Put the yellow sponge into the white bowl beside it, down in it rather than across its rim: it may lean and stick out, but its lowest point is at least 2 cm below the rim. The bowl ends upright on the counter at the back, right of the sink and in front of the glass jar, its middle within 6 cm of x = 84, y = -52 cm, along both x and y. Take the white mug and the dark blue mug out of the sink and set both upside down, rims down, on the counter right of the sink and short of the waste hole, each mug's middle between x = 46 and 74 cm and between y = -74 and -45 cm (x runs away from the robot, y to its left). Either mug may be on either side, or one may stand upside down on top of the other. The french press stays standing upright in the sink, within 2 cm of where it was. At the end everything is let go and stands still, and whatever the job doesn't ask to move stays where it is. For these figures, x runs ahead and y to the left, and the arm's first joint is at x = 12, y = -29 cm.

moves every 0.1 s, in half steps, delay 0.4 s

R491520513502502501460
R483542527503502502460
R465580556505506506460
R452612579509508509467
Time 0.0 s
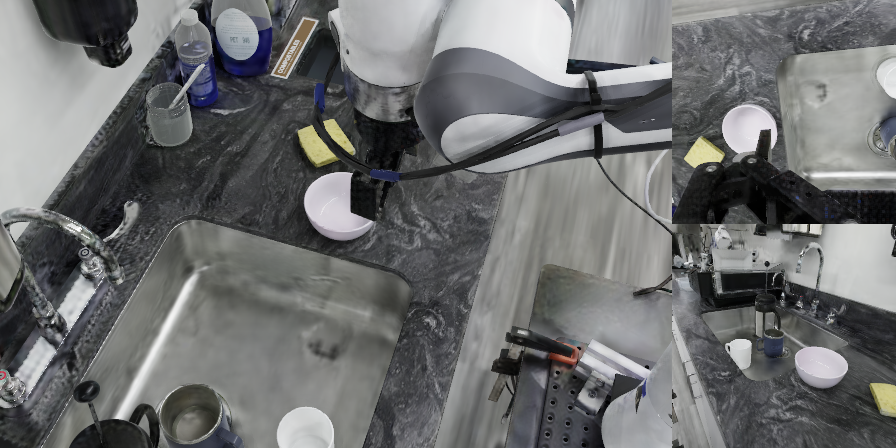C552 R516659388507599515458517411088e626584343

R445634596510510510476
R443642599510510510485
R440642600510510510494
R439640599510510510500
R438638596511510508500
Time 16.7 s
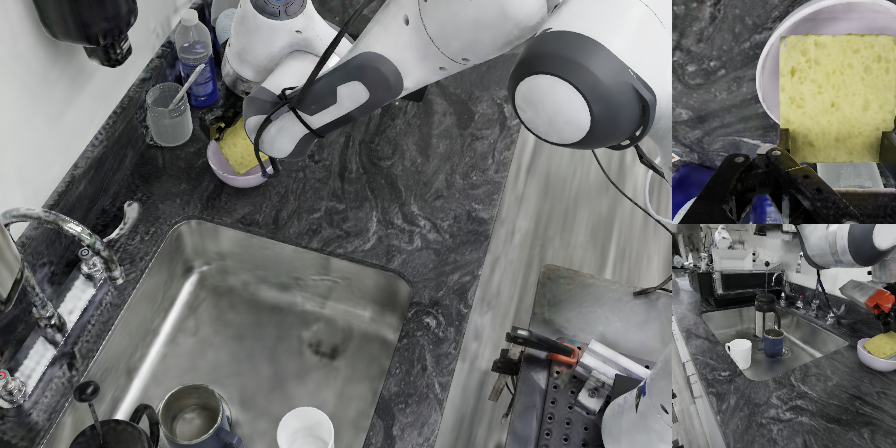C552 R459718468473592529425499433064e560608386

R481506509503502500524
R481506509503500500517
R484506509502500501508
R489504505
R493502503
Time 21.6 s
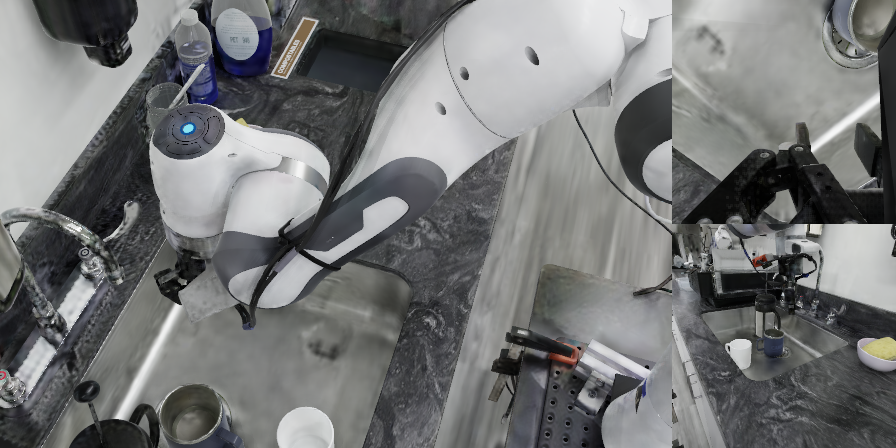C552 R461720383496600507411500455040e565595361

R480586476496510499500
R480554493497508500500
R478530500497508500500
R476514500499508502500
R474506502499508502500
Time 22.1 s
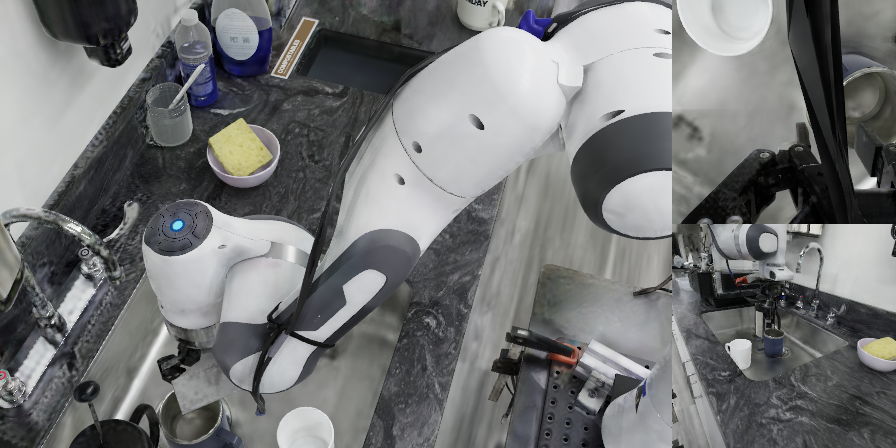C552 R463739366501600501408501460040e557601359

R477508501499508502500
R478508500499506502500
R483510500
R487510501
R492508501
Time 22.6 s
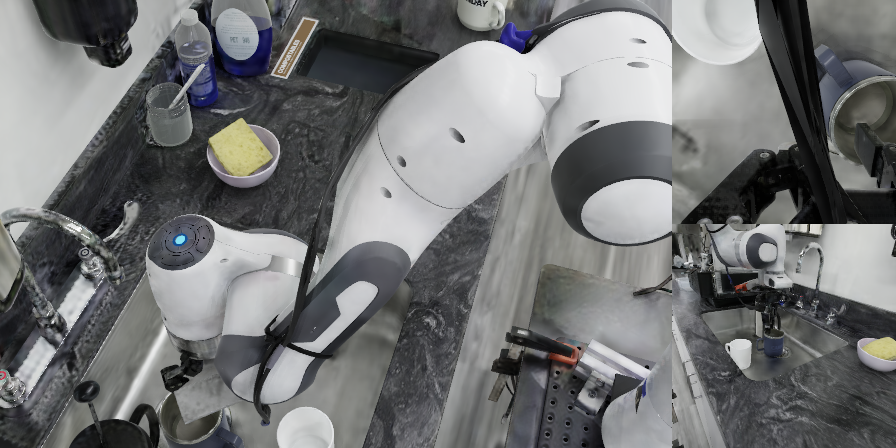C552 R463741366501600501408501461040e555603359

R496504499
hold
hold
R502496501
R503496502
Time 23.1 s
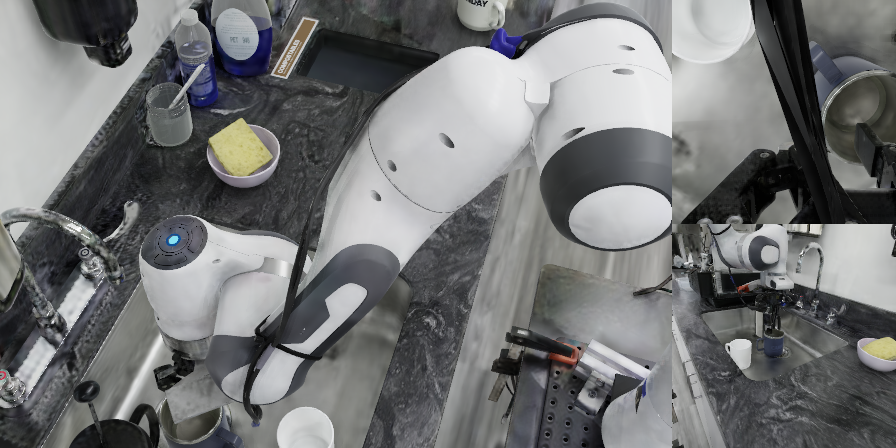C552 R460743366501600500407500463040e553604359

R503496502
R504496501
R503496500
R503496500
R503496500
R503496500
R503496500
R503498500
R504498501
R504498501
R506500499
R506500499
R506500499
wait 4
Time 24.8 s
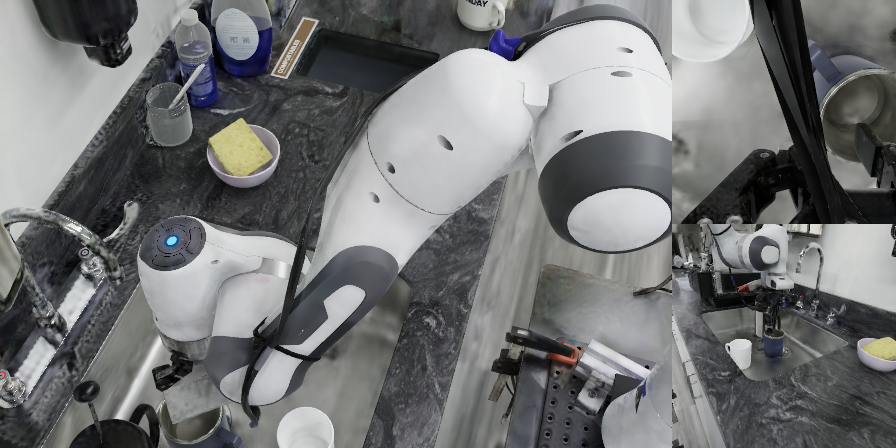C552 R460743366500600500407500463040e553604359

hold
R499522502
R500544503
R499564504
R498580506
R494576508
R490566508
R488544506
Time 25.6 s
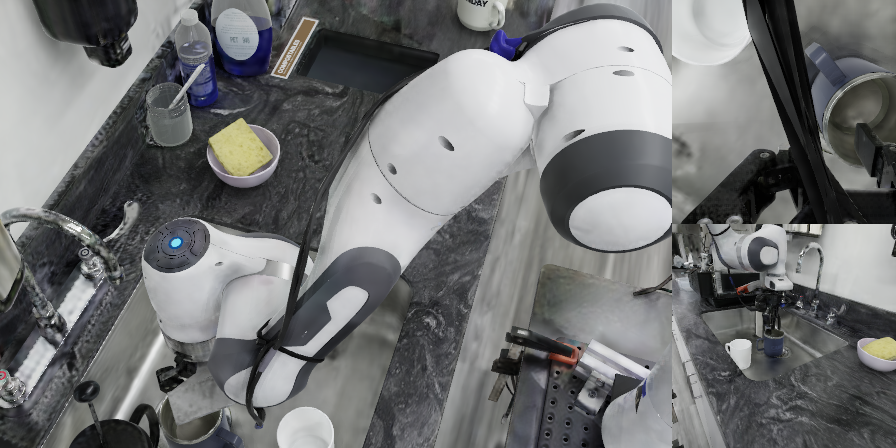C552 R461745366500600500407500463040e552605359

R485528507
R483516507
R483512507
R483512507502500501460
R483512507502500501460
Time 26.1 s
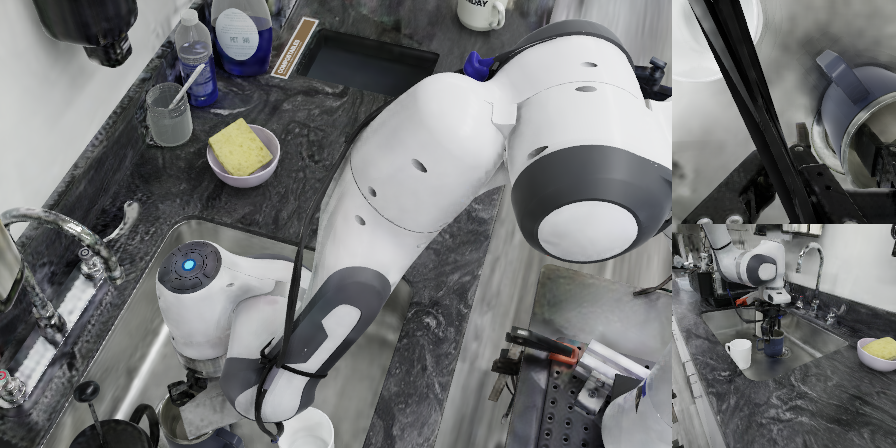C552 R463754366501600500407501463040e549609359

R485512507500500500463
R489512505500500500473
R493510503500500500482
R500506500501500498491
R503506500501498498493
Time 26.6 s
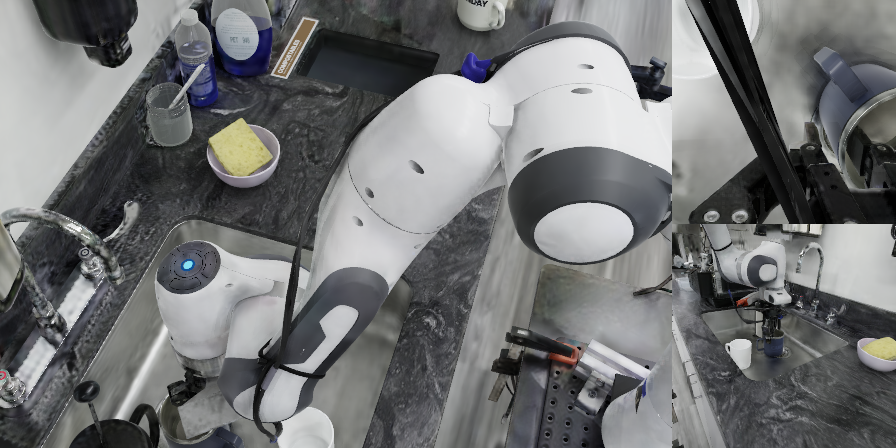C552 R461754366500600500407500464018e548609360

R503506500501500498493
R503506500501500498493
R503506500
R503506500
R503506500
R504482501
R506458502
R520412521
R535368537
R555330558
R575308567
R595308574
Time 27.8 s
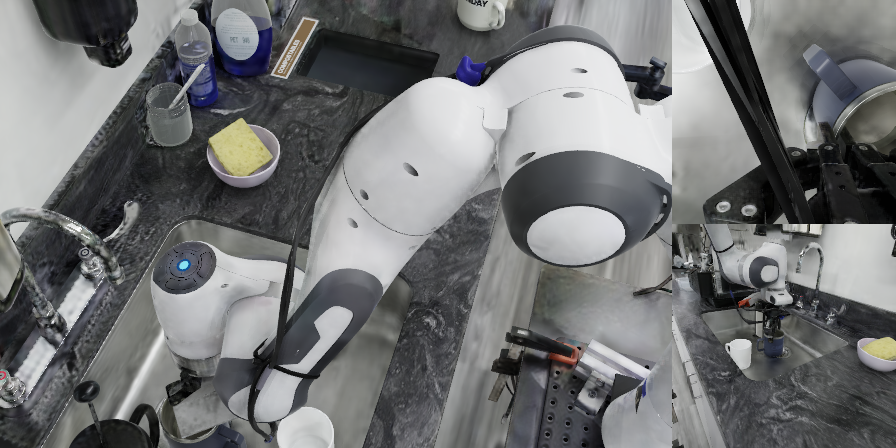C552 R460755367500600500407500464007e548609360

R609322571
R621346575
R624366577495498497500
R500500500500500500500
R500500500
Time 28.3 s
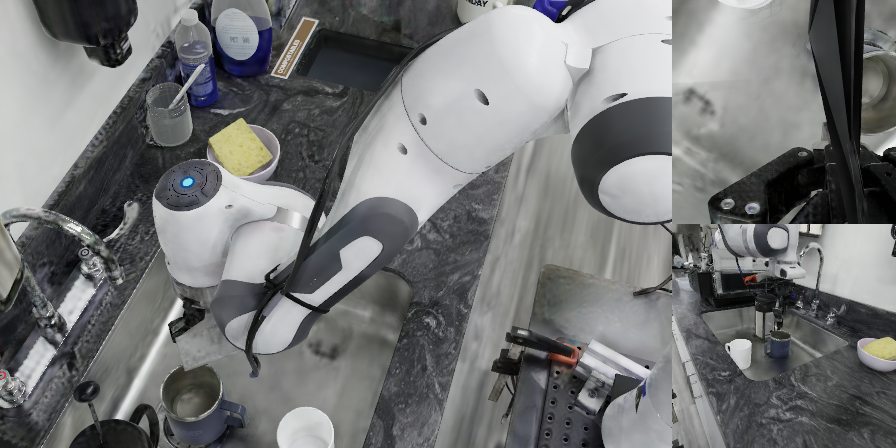C552 R465727382499600502407500464000e562597361

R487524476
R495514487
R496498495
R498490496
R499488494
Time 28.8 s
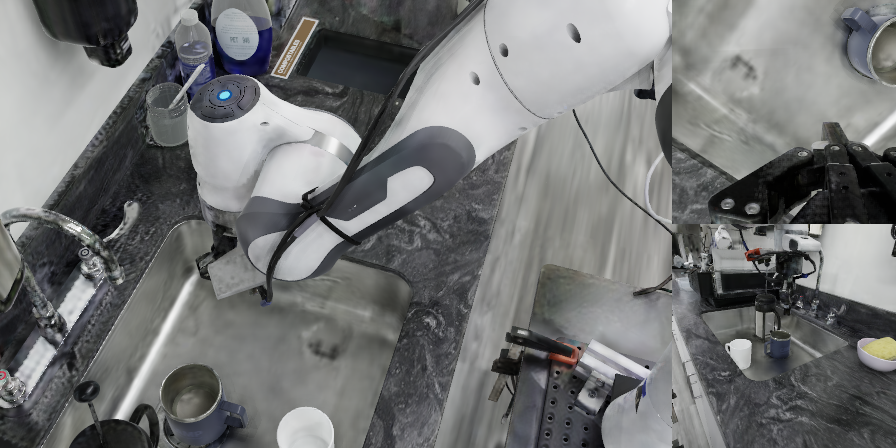C552 R472716391499600502407500463000e573590361

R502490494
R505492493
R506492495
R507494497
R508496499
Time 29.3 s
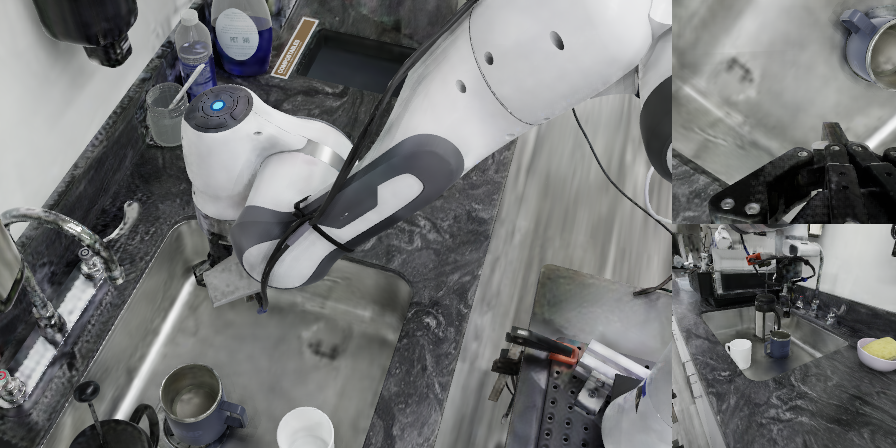C552 R471718390499600502407500463000e571591362

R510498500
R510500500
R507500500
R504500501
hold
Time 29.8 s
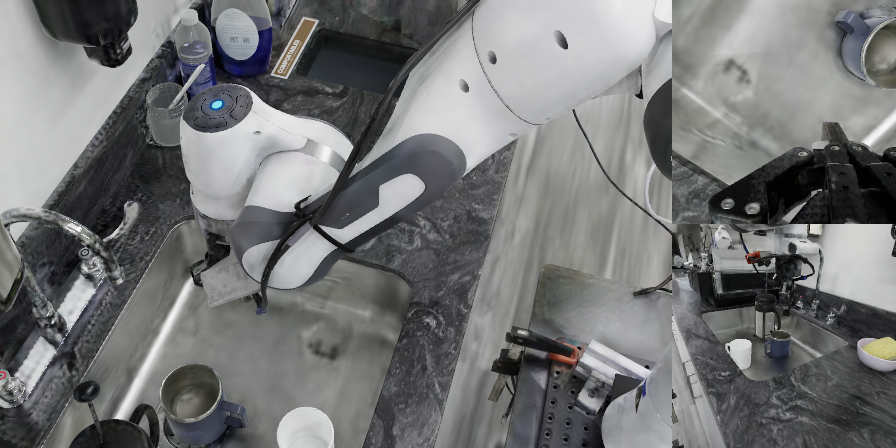C552 R471717389499600502407500464000e572591362

hold
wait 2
R486500488503484500539
R472500478504470501539
R445524457507444505536
R421546445508426506527
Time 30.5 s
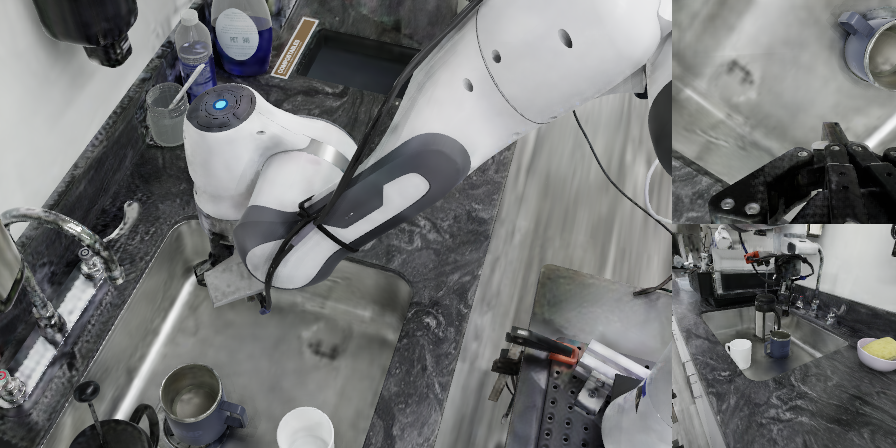C552 R472717389499600502407500464000e572591361

R415590448509428509519
R417626454507436507510
R432638475504454505500
R444634490502468504500
R454604502500480503500
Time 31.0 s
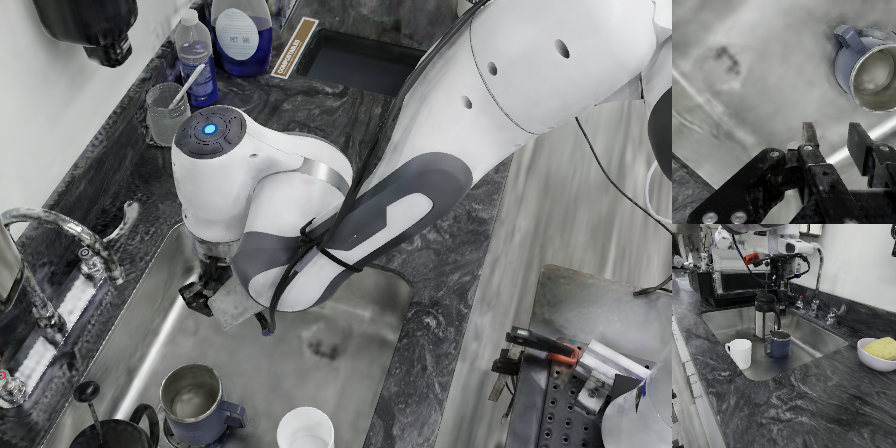C552 R466719382496600506422501438039e569593361

R461576507500488503500
R466544510500492503500
R470524511502494504500
R473512511502494504500
R478510511503494502500
